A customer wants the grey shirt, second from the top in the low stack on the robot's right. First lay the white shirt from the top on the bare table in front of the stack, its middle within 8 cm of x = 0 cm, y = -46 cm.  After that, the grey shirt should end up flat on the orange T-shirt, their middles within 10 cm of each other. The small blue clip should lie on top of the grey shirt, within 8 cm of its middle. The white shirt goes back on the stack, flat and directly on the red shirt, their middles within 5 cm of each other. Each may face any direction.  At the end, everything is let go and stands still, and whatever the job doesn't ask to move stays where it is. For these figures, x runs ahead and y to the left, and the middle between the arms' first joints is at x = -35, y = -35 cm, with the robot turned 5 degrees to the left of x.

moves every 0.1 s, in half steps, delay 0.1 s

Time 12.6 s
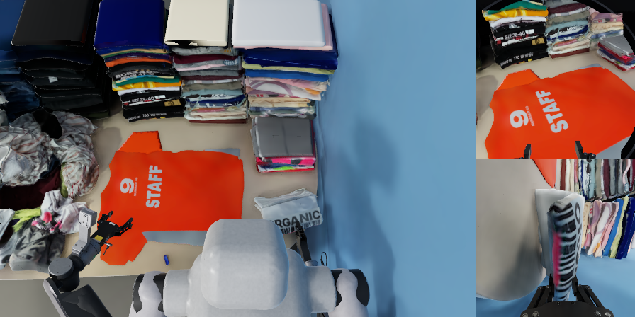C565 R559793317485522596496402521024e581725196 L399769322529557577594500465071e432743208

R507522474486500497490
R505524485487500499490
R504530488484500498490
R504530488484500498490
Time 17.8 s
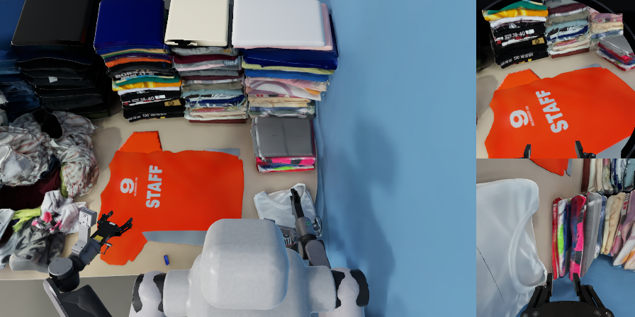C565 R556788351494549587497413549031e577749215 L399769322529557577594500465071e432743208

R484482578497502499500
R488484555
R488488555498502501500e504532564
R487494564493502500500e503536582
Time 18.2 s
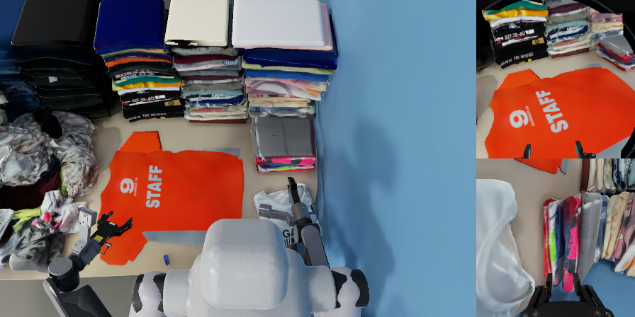C565 R554786363496552585498415552031e575758228 L399769322529557577594500465071e432743208

R484484575496500498500
R488484555
R492488546498500501500
R493496540
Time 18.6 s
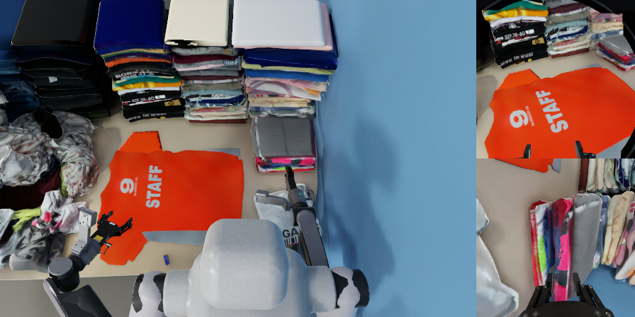C565 R552785374497555583497417555031e575763241 L399769322529557577594500465071e432743208

R490492540498502501500
R491496530e507506543
R491494527e514502536
R497498521499500498500
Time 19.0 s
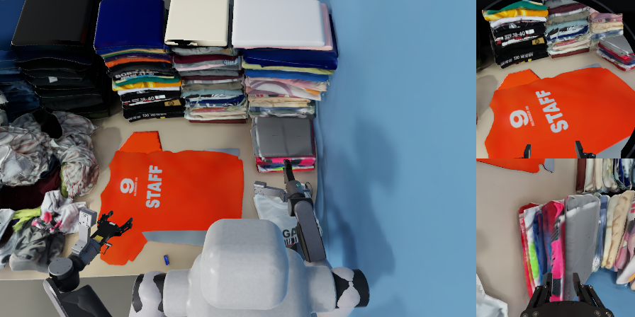C565 R551783379497556583499417556031e574764248 L399769322529557577594500465071e432743208

R497498517
R497498517497500499500
R494498516
R495496518
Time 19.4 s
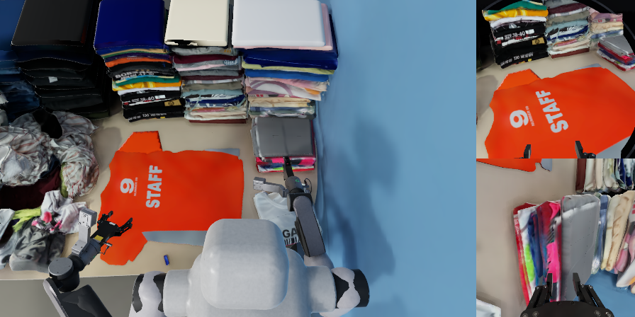C565 R550783383498557582499418557031e575764253 L399769322529557577594500465071e432743208

R496500512e511500517
R498502504e512498511
hold
hold
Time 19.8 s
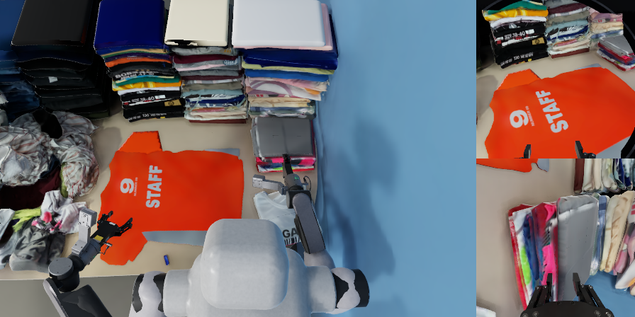C565 R550783384498557582499418557031e575765256 L399769322529557577594500465071e432743208

hold
R495508522497500499500
R494514538
R492510539
R494510530
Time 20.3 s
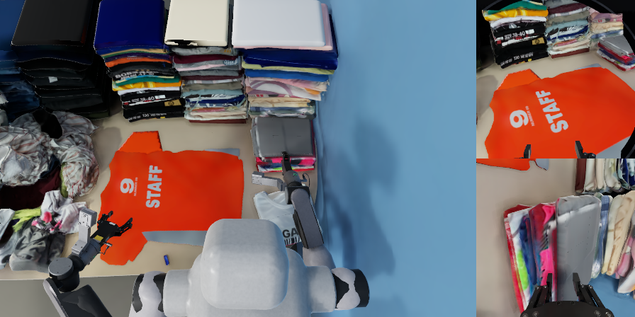C565 R550785390498558581499419558031e574765260 L399769322529557577594500465071e432743208

R495512525
R495510518497500499500
R495506515e510496522
R497502517e511496521
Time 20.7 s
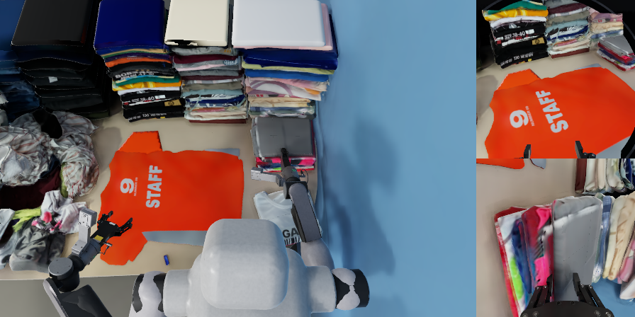C565 R549787393498559581499419559031e574765264 L399769322529557577594500465071e432743208

R502502518
R500502512
R499506503
R499510498
